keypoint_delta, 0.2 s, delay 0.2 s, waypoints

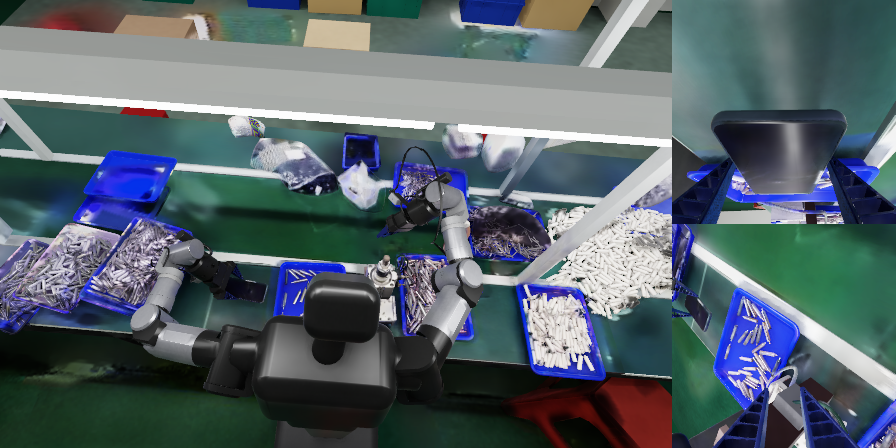R 192 1114 652, -63 78 2, 72 57 39, 28. L -335 1300 521, 43 90 -7, 17 -1 99, 79. Camera 1378, 2 85 53, 100 -3 0

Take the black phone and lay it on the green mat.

R501502499505503502499497498 L484559489493500457507498538
